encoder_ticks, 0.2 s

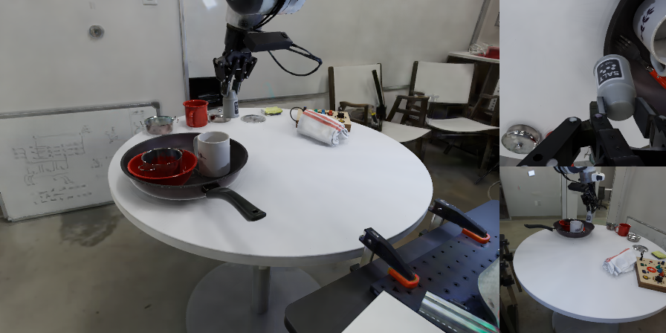R joints -7 28 14 -107 -7 149 -4, 699 86 196, 24 8 -97, -25 97 2, 33. Camera -36 470 399, 76 -46 -46, -51 -86 2
1965,2366,2212,832,1968,3743,2001,33

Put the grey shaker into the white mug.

2003,2309,2205,759,1949,3755,2073,0
